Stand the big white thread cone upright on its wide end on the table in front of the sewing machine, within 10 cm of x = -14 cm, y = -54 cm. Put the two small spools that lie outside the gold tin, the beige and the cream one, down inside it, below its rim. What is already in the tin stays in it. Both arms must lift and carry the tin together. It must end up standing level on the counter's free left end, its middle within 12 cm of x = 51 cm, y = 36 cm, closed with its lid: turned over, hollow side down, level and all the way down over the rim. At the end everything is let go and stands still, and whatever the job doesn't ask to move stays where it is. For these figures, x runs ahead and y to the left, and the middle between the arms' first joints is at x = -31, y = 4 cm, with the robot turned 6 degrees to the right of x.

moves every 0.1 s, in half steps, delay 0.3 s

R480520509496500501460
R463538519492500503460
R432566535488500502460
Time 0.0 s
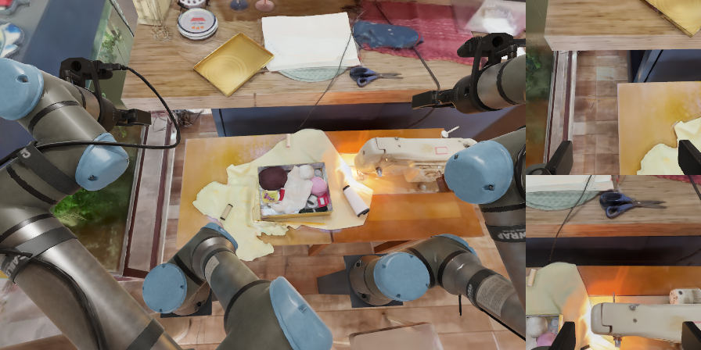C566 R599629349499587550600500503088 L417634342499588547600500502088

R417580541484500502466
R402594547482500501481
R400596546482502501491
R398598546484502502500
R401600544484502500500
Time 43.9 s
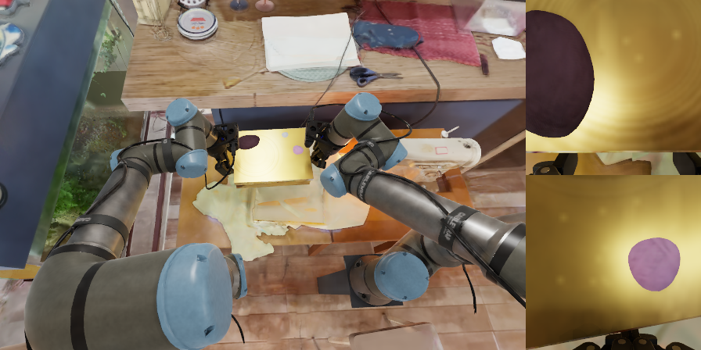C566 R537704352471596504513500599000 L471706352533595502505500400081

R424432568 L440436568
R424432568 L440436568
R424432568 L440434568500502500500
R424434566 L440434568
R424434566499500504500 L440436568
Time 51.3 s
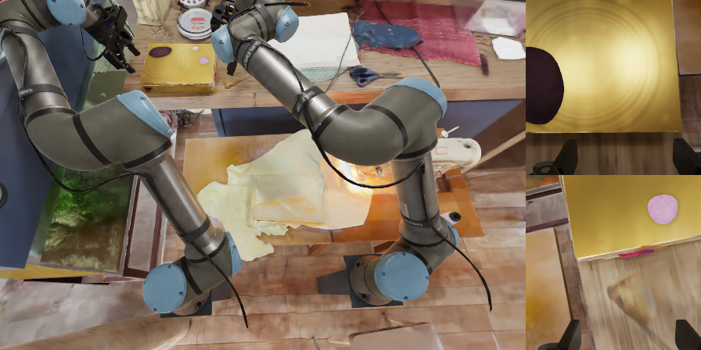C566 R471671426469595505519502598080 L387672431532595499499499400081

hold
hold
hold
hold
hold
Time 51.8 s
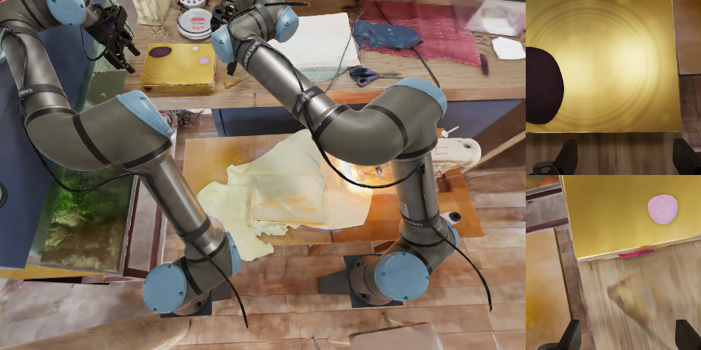C566 R471671426469595505519502598080 L387672431532595499499499400081

done
